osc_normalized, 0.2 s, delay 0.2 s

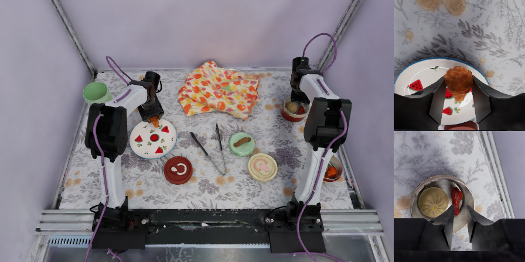R 486 -427 79, 35 -49 -80, -43 -84 32, 22. L 429 227 50, 32 13 -94, 42 -91 2, 40. Camera -176 19 937, 52 2 -86, 0 -100 -2

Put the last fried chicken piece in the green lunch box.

[-0.058, 0.083, 0.076, 0.068, 0.030, -0.060, 0.07, 0.030, 0.073, 0.151, 0.010, -0.033, -0.007, 1.00]
